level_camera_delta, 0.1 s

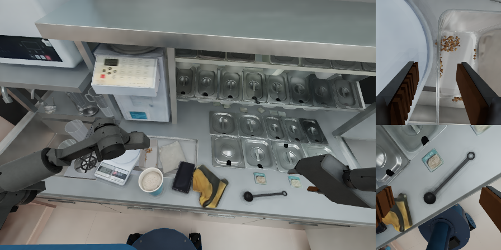R 382 494 149, -3 96 28, 73 21 -65, 68. L -204 638 332, 6 96 27, 99 -8 7, 29. Base. Camera 908, 3 81 59, 100 -3 0

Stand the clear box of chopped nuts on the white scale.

L501516504500500500494 B500500500
